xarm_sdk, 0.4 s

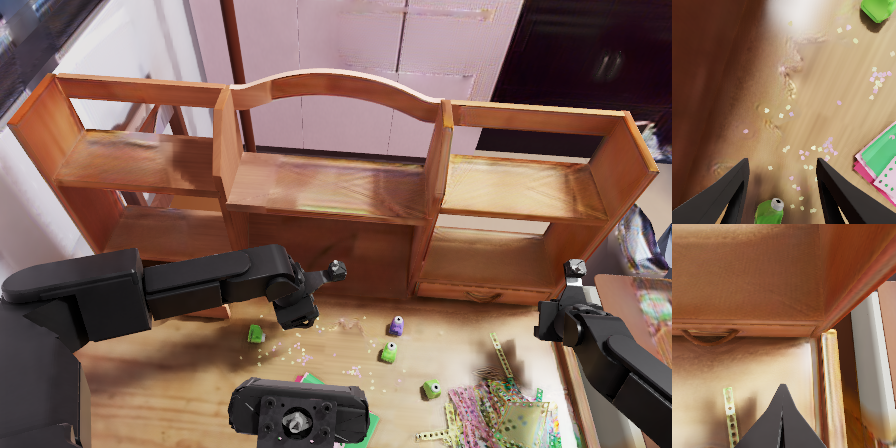R 435 -402 99, 62 0 -78, 0 -100 0, 0. L 406 51 79, 9 -24 -97, -92 -39 1, 49. Camera 1 -25 859, 62 3 -78, 8 -100 2
right.set_servo_cartesian([435.0, -402.2, 98.7, 179.8, -38.4, 0.3])
right.set_gripper_position(0)
left.set_servo_cartesian([405.5, 51.2, 79.3, 179.2, -15.0, -67.0])
left.set_gripper_position(420)

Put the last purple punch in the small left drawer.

right.set_servo_cartesian([435.1, -402.3, 98.8, 179.8, -38.5, 0.3])
left.set_servo_cartesian([415.3, -13.8, 75.2, 179.7, -15.1, -79.7])
left.set_gripper_position(429)
